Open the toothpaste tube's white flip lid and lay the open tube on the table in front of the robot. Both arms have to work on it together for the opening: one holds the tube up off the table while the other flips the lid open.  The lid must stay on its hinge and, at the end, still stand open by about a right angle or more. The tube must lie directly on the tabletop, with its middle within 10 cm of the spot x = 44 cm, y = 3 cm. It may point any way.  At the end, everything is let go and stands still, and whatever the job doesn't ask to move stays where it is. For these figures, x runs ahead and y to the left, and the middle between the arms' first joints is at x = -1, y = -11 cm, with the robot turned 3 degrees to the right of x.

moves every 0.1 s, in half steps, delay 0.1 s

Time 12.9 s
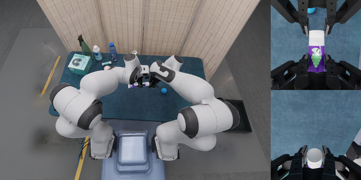C562 R531750391455589499503500400030e570635290 L516750390527596501502500400029e444635301

R502504500499494530490 L500512502501504470490
R502504500500494538490 L498514502502504464490
R502506500500494542490 L500516502502504458490
R502506502500494540490 L500516504502504460490
R502508504500494538490 L502516506502504460490
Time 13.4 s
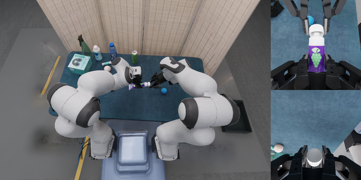C562 R531751391429571496506501400030e571635299 L516753391555583500499501400029e443635304

R502506504500494540490 L504516506500504460490
R502508502500494540490 L504516504500506460490
R502508502500494540490 L506516504502506460490
R502506502500494538490 L506514506502504460490
R502508504500494536490 L506514506502504462490
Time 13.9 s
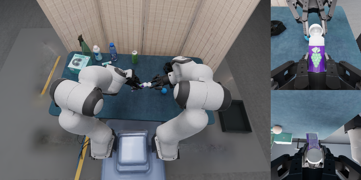C562 R531753391409541492510502401030e569638317 L517757391581558498495502400029e444636313

R502506502501496522490 L504510504501504476490
R504504502501496522490 L506508504501504478490
R504502502501496524490 L506506504501504474490
R502502500499496526490 L506506502501502472490
R500512502501498520490 L502514504501502480490
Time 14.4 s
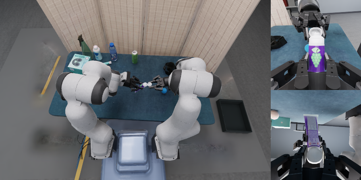C562 R531755391402518489512504401030e567644333 L518760391592538495493504400029e448639324

R502500502501498518490 L502504504501502482490
R504498502501498512490 L502498502499502486490
R504506502 L500506502
hold
R504498498
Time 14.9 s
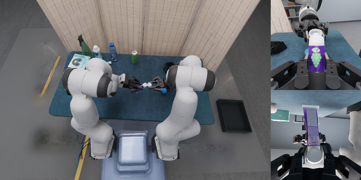C562 R530755392401511488512506401030e567648341 L519760392595530495493506400029e450642330

R504500498
R504500498
hold
hold
hold
hold
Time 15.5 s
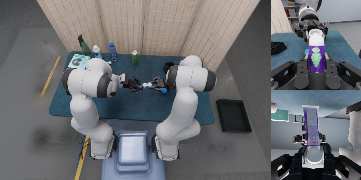C562 R531755392401511488513506401030e567648341 L519760392595530494493505400029e450641330

R502500500500500500522
R504500500500500500522
R504500500500500500522
R500496502498502502515
R514494503498500502506 L506500500
